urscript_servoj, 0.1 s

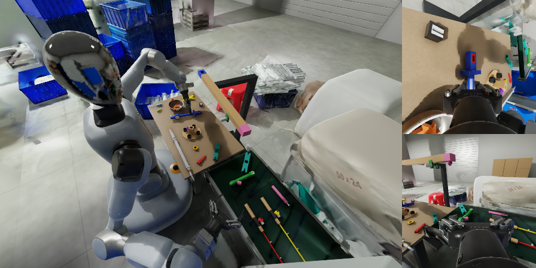R joints -100 70 100 116 28 -28 -73, 303 -457 599, 90 35 -26, 36 -93 1, 102. L joints 136 58 -23 -62 -130 32 75, 477 308 421, -8 -70 -71, -13 -70 71, 20. Camera 75 -585 1304, 32 57 -76, 87 -49 0
servoj([-1.7536, 1.2232, 1.7523, 2.0305, 0.4913, -0.4850, -1.2662]) # right
rq_move(0) # right
servoj([2.3773, 1.0110, -0.4077, -1.0743, -2.2678, 0.5586, 1.3031]) # left
rq_move(205) # left

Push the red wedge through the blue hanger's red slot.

servoj([2.3639, 1.0109, -0.4045, -1.0830, -2.2644, 0.5623, 1.3029]) # left
rq_move(255) # left
